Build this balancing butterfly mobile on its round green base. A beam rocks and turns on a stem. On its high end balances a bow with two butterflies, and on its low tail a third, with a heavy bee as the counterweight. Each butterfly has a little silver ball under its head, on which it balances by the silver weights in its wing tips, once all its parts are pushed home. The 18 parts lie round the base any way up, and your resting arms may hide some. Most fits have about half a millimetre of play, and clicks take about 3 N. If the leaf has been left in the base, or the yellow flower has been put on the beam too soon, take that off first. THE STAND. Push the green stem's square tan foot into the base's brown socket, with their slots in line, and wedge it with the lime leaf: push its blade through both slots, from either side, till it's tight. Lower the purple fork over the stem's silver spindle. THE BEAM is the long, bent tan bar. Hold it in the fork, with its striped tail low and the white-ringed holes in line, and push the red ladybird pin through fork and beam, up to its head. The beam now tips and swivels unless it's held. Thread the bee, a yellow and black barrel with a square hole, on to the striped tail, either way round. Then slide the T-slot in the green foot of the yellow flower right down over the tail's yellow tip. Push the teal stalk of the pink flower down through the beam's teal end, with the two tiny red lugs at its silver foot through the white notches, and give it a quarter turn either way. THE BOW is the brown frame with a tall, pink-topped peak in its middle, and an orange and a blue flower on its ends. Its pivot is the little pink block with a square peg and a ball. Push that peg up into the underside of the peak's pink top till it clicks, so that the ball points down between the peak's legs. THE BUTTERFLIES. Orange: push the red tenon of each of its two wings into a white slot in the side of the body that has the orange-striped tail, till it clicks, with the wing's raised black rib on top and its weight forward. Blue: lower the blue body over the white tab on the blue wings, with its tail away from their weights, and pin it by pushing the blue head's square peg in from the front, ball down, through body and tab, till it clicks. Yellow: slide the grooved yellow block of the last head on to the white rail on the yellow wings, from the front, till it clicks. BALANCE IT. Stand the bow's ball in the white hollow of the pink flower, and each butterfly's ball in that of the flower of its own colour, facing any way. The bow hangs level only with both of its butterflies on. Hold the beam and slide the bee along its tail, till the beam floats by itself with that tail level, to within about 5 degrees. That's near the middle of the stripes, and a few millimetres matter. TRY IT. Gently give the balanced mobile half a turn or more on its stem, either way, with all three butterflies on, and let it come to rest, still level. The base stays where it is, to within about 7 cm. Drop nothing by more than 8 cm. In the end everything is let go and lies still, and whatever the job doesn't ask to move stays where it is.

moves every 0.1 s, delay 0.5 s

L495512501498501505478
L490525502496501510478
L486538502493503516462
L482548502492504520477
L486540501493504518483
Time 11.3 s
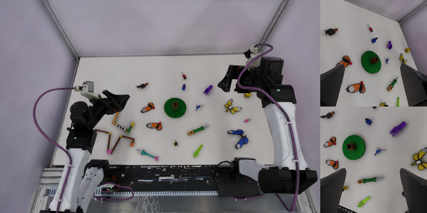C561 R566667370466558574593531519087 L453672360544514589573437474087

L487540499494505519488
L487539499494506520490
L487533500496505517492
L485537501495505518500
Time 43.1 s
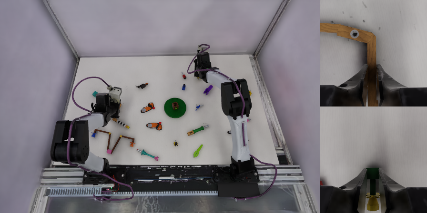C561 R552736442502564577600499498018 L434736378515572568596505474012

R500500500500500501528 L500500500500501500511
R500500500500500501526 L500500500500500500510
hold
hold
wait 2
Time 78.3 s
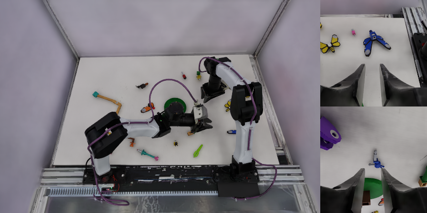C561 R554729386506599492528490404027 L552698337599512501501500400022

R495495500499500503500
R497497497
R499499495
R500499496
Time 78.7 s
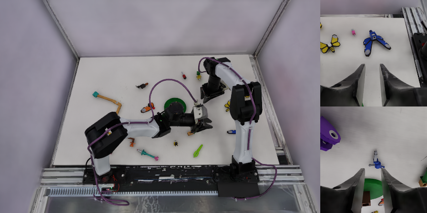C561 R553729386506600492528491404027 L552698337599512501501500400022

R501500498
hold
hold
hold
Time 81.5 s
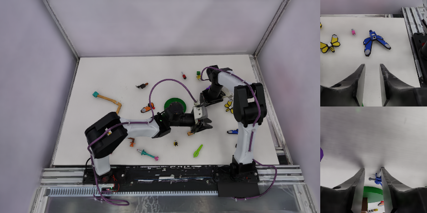C561 R552739383494600496527498404027 L552698337599512501501500400022

R503502505504501499500
R504502505504500499500
R504502505504500499500
R504502505504500499500
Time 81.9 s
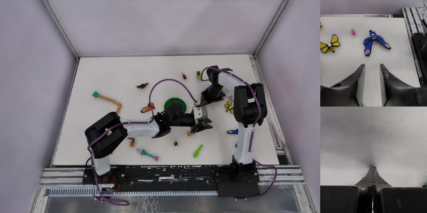C561 R552738382493600495528497404000 L552698337599512501501500400022

R503502505504501499500
R504502505504501499500
R504502505504501499500
R503502505504500499500
R503502505504500499500
R504502505503500499500
R502501503
R500500501501500500500
R501500501501500500527
R502500502501500500527
R502500502501500500524
R502501500
hold
R502500500
R502500499
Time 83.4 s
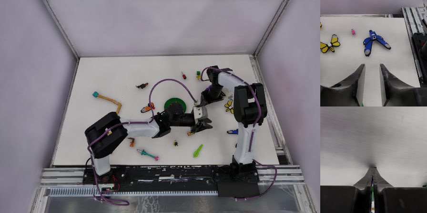C561 R552738383492600496528499404024 L552698337599512501501500400022

R501488499
R500476499499500499500
R502466501
R504457505502500499500
R506467506504501499500
R507478503505501498500
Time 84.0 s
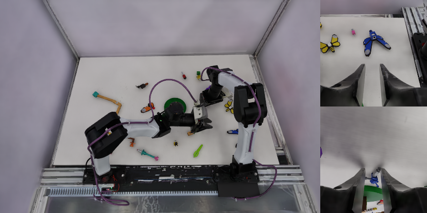C561 R552738382493600496528498404026 L552698337599512501501500400022

R507484502504501498500
R506486502504501498500
R506488501504500499500
R505488501504500499500
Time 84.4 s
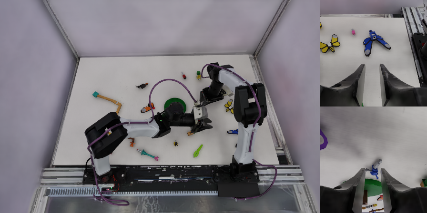C561 R552733383493600495528497404026 L552698337599512501501500400022

R505488501504500499500
R505487502504501499500
R504488502503501499500
R503492502
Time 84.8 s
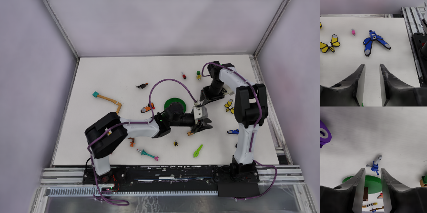C561 R552732384493600496528498404026 L552698337599512501501500400022

R502499500
R500502499
R500502499
R500502499
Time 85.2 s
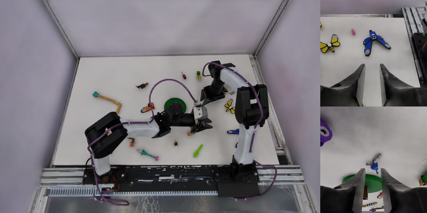C561 R553729384493600499527501404026 L552698337599512501501500400022

R500502499
hold
hold
hold
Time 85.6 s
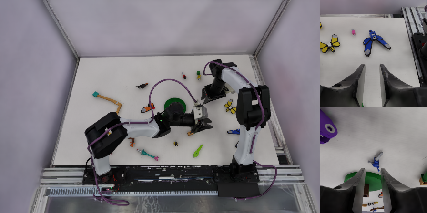C561 R553728384494600500527501404026 L552698337599512501501500400022

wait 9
R497499498500507500500
R494496495500514500500
R493494492500521500500
R492493488500525500500
R492488488502527501500
R490482491504528501500
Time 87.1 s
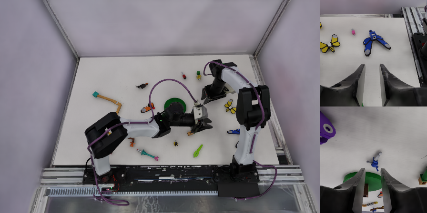C561 R553728384494600499525500403026 L552698337599512501501500400022

R490486496505521501500
R491493498505515501500
R493500499504509500500
R494504498503506500500
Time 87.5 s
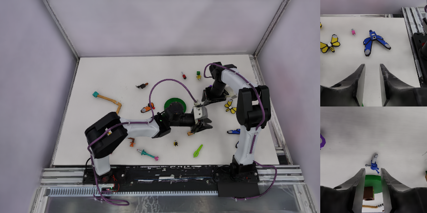C561 R553730380495600495506495400026 L552698337599512501501500400022

R494501499504504500500
R494498499504502500500
R495497498504501500500
R495495498503500500500
